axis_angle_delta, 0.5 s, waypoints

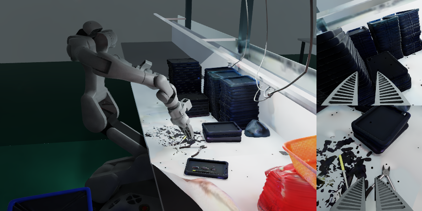R 605 -76 70, 25 45 -85, 90 -42 4, 22. L 309 407 223, 82 44 -36, 34 -89 -31, 41. Camera 1001 -1668 841, -32 88 -34, 94 34 0

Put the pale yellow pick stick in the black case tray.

right position: -5.1 7.5 0.4; rotation: -0.16 0.16 0.97 19.8; gripper: 2.2
left position: 0.0 0.0 0.0; gripper: 4.2
